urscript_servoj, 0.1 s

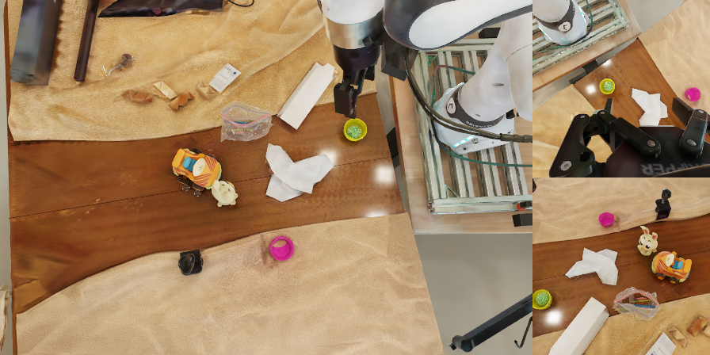R joints -4 -27 2 -140 14 97 23, 334 54 306, -25 25 -94, 49 86 10, 89. Camera 525 344 974, -1 -21 -98, -100 5 0
servoj([-0.0704, -0.4714, 0.0414, -2.4389, 0.2519, 1.7014, 0.4029])
rq_move(0)

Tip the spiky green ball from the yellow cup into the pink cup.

servoj([-0.1044, -0.4226, -0.0014, -2.5127, 0.3217, 1.7592, 0.4309])
